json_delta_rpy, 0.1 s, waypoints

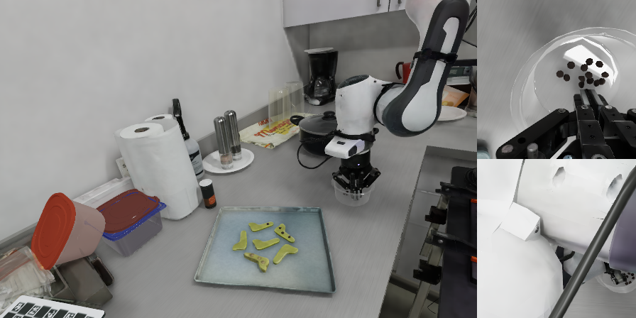R 394 -53 17, -9 -4 -100, -87 -48 10, 6. Camera 251 594 488, 60 -66 -45, -77 -62 -13

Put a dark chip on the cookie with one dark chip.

{"arm": {"position": {"x": -1.5, "y": -1.5, "z": 38.7}, "rotation": {"roll": -0.3, "pitch": -0.1, "yaw": 0.2}, "grip": 0.00}}
